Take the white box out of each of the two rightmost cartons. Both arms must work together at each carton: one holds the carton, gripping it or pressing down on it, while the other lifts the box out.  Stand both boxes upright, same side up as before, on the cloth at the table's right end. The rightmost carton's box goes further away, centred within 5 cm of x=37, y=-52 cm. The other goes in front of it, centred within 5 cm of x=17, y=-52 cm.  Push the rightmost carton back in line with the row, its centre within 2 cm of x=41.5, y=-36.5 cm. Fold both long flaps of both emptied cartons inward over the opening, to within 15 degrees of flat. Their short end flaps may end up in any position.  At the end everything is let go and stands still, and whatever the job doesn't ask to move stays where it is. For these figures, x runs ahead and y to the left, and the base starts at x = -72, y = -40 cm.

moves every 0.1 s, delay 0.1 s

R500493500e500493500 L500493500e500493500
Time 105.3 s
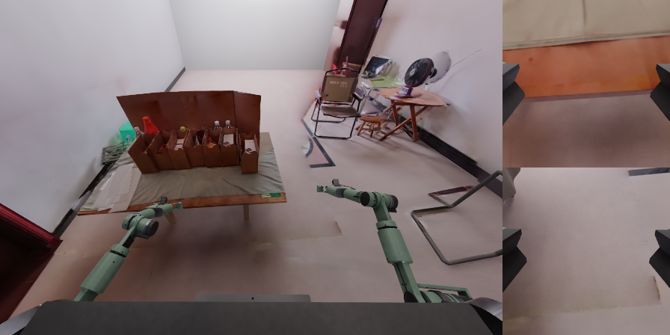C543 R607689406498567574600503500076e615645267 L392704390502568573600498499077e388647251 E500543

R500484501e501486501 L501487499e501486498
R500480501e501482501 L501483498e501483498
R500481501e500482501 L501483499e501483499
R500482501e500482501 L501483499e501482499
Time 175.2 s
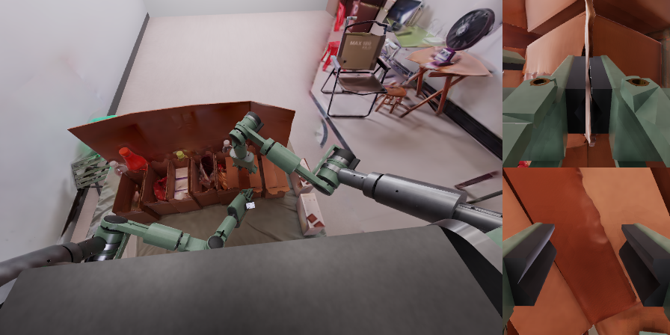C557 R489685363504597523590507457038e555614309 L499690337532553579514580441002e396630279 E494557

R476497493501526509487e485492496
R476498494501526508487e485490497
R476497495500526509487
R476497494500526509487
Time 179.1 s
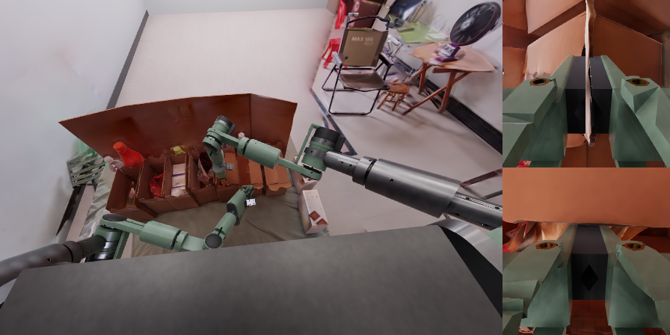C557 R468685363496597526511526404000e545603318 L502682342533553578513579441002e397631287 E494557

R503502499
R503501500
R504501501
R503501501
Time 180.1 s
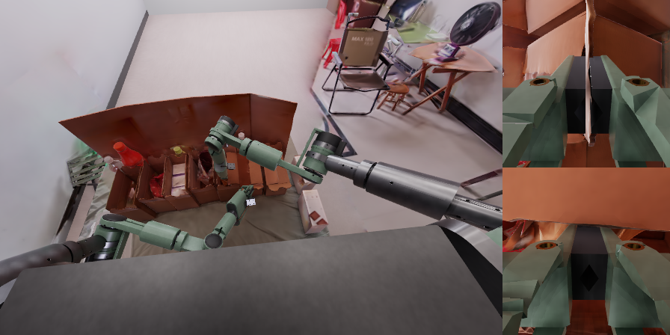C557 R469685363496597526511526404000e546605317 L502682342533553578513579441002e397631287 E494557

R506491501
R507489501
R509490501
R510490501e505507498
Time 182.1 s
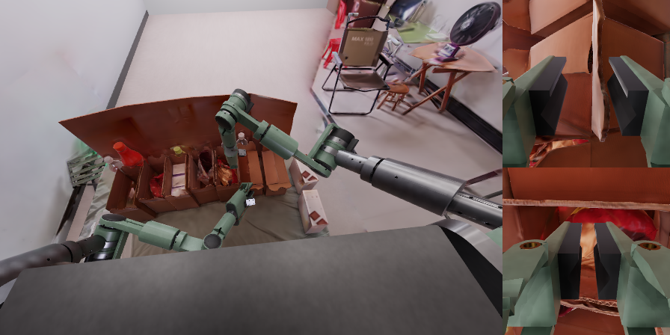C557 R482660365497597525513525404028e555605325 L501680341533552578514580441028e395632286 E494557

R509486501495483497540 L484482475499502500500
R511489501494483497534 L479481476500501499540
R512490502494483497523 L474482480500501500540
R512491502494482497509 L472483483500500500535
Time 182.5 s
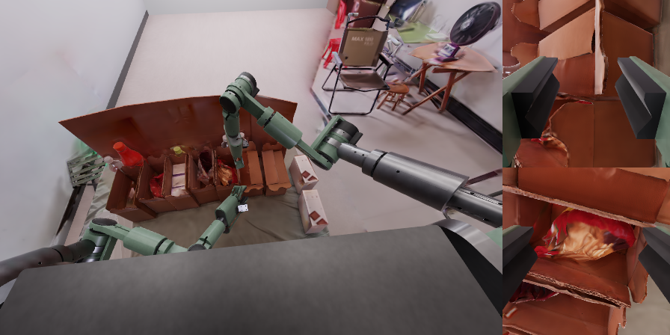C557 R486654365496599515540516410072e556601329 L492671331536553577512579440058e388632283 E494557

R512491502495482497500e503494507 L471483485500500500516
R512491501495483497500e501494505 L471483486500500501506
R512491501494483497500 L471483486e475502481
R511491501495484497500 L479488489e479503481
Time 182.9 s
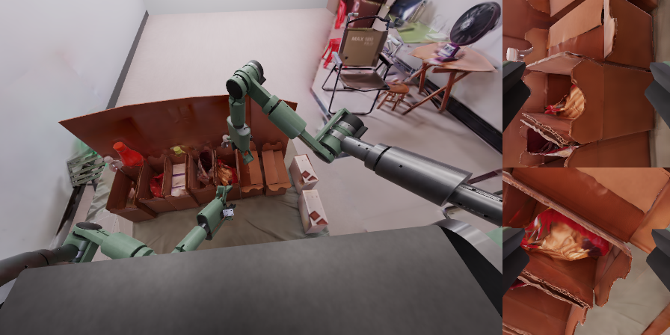C557 R491650365498600506565506424073e558598333 L480663324535553577511580441073e378632280 E494557

R510492502496486497500 L486493492
R507495501496489498500 L493497496
R505497501498494499500e497500498 L498500500
R502499500
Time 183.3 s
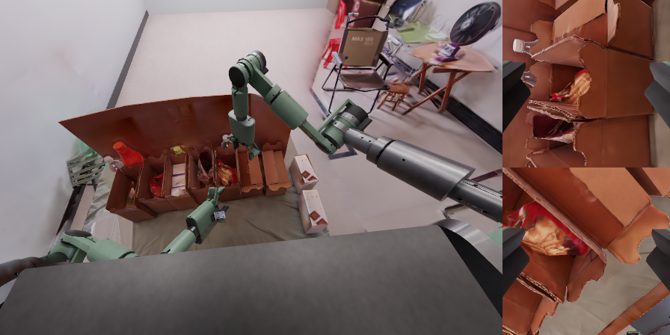C557 R494648366500600501576501435073e558594336 L477661323535553577512579440073e374633276 E494557

Le497502494
Le497502494
hold
hold
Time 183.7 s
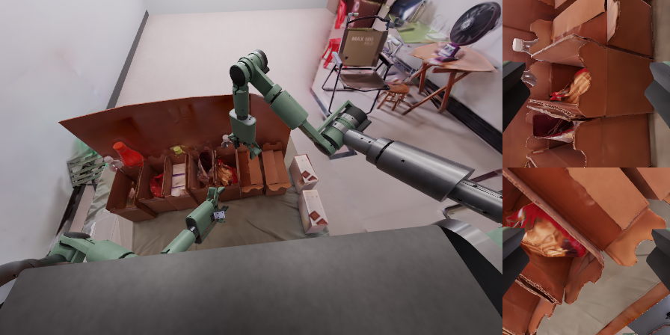C557 R495647366500600501577500436073e558595335 L476661323535553577512579440073e373633274 E494557

hold
hold
hold
hold
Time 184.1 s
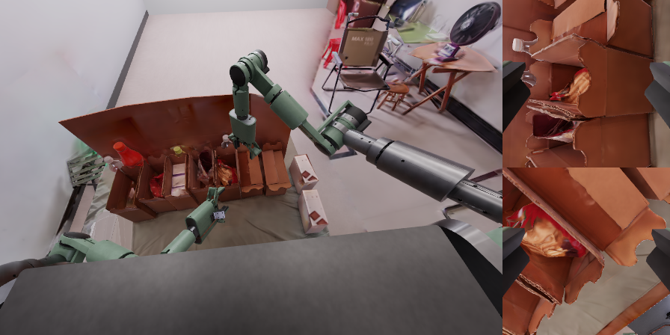C557 R495647366500600501577500436073e558595335 L476661323535553577512579440073e373633274 E494557

hold
hold
hold
hold
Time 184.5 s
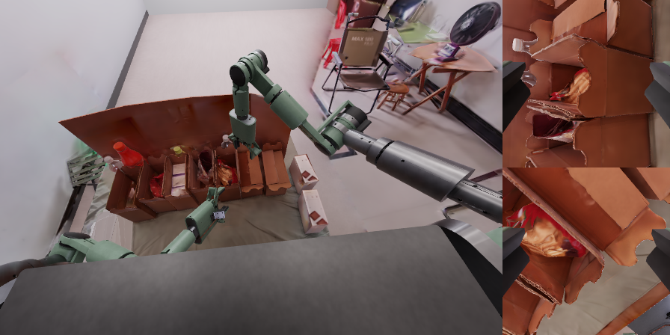C557 R495647366500600501577500436073e558595335 L476661323535553577512579440073e373633274 E494557

hold
hold
hold
hold
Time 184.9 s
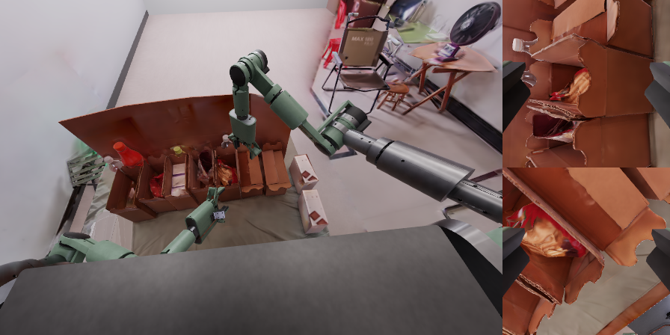C557 R495647366500600501577500436073e558595335 L476661323535553577512579440073e373633274 E494557

done
